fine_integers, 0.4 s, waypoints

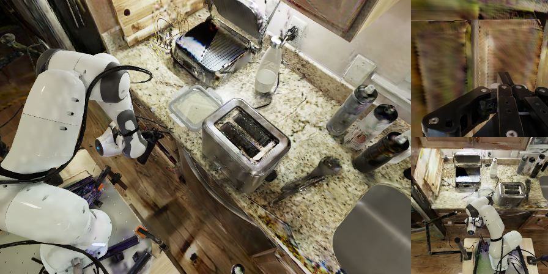R 439 247 -225, 77 -3 -64, -64 2 -77, 0. Camera 196 -345 872, 32 35 -88, 73 -68 0
43922,24737,-22477,-16681,17327,-8169,17

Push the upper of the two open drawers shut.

45055,24419,-23235,-16701,16911,-8303,0
